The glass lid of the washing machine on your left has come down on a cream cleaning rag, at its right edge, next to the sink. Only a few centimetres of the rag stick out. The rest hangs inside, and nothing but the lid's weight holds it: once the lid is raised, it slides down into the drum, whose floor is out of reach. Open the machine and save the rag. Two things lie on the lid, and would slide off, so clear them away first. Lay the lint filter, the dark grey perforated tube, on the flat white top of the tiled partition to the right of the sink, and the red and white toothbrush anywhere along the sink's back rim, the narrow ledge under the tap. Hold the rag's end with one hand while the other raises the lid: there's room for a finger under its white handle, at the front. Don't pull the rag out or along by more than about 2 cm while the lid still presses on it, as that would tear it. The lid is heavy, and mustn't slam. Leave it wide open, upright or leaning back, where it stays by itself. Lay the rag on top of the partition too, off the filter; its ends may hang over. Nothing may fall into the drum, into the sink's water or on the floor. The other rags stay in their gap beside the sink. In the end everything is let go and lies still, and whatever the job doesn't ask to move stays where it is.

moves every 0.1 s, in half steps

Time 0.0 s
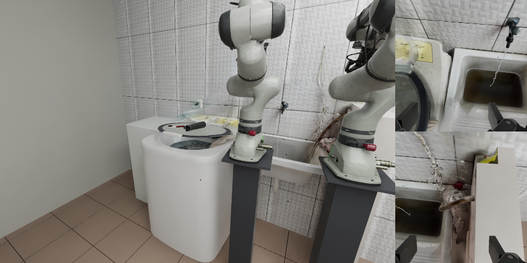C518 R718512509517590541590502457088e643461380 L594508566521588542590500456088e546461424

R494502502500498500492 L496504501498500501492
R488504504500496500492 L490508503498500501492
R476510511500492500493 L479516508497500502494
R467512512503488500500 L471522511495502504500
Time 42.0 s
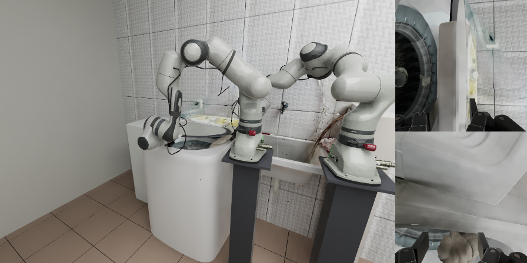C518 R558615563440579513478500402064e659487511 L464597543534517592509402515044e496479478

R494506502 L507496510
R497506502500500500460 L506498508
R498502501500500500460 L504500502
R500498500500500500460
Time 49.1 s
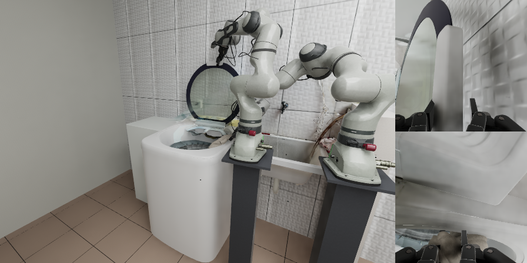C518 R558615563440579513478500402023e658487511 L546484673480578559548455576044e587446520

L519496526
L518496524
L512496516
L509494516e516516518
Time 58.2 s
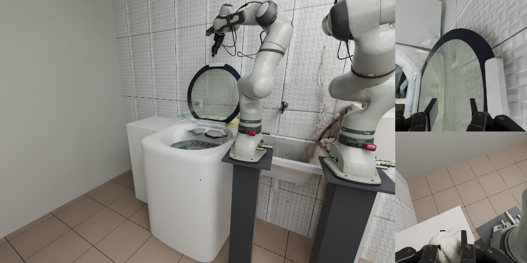C518 R710500465531584456419500442022e625458397 L534466649480578559548455575044e596442504

R527500480
R532502476
R523504483
R513502488
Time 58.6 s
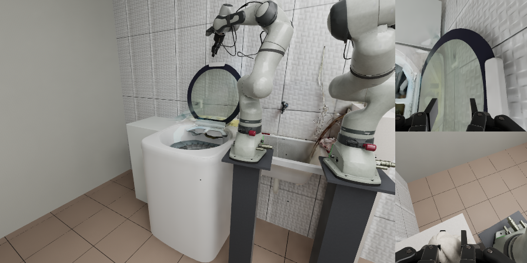C518 R715500462531584456419500442022e625459397 L534466649480578559548455575044e596442504

R513502488
R513502488
R512502489
R508502491
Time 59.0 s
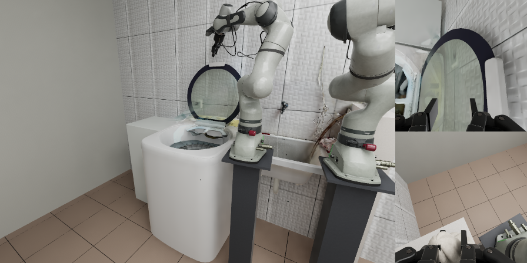C518 R718500460531584456419500442022e624459396 L534466649480578559548455575044e596442504

R510502493e488506504
R511502492e489506506
R507502492
R502502496
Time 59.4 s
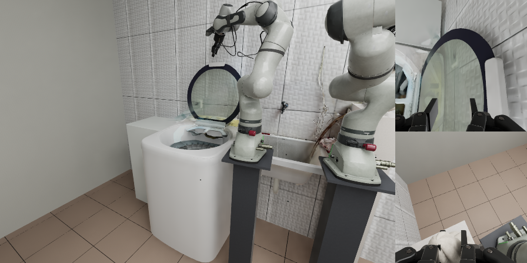C518 R720500458531584456419499442022e623459397 L534466649480578559548455575044e596442504

hold
hold
hold
hold
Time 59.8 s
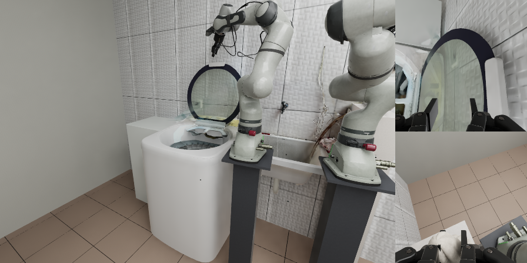C518 R720500458531584456419500441022e623459397 L534466649480578559548455575044e596442504

hold
hold
hold
hold
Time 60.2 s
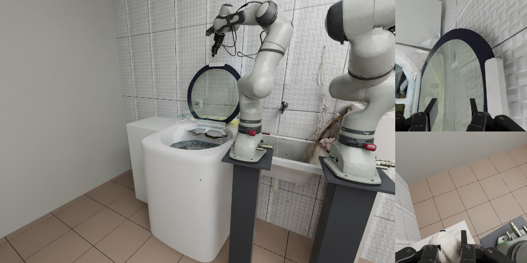C518 R720501458531584456419500441022e623459397 L534466649480578559548455575044e596442504

hold
hold
hold
hold
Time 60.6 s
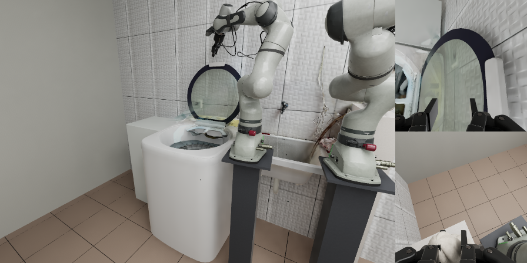C518 R720501458531584456419500441022e623460397 L534466649480578559548455575044e596442504

hold
hold
hold
hold
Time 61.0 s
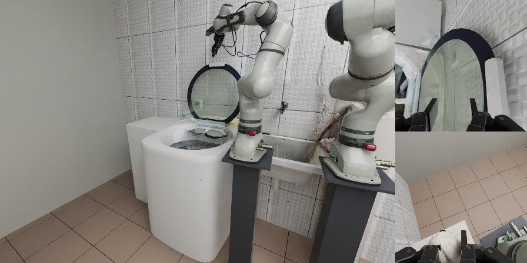C518 R720501458531584456419500441022e623460397 L534466649480578559548455575044e596442504

hold
hold
hold
hold
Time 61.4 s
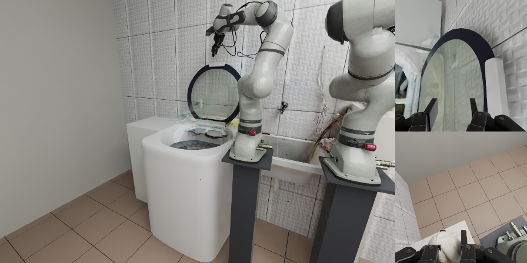C518 R720501458531584456419500441022e623460397 L534466649480578559548455575044e596442504

hold
hold
hold
hold
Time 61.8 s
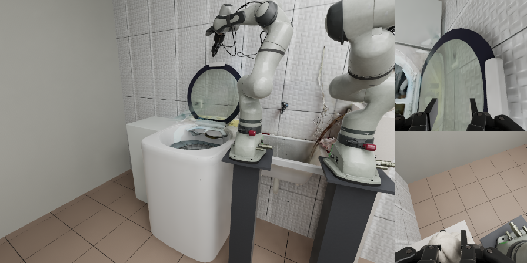C518 R720501458531584456419500441022e623460397 L534466649480578559548455575044e596442504

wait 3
R500504500
R503510500
R507522502
R508528504
